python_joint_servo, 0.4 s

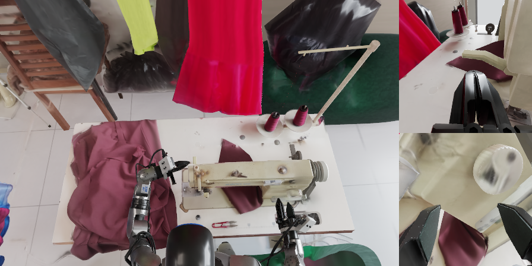R joints 29 -30 -35 -16 90 19 18, 211 -329 119, 99 -1 -13, -10 -69 -71, 65. L joints -52 30 -12 29 -20 7 -60, 378 28 135, 33 -93 -17, -94 -32 -9, 0. Camera 19 -19 1122, 44 -1 -90, -4 -100 -1
right.servo_j([0.515, -0.524, -0.611, -0.285, 1.571, 0.331, 0.319])
right.gripper.move(0.065)
left.servo_j([-0.905, 0.532, -0.205, 0.500, -0.354, 0.124, -1.048])
left.gripper.move(0.000)

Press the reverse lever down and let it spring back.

right.servo_j([0.432, -0.467, -0.475, -0.394, 1.480, 0.308, 0.136])
right.gripper.move(0.066)
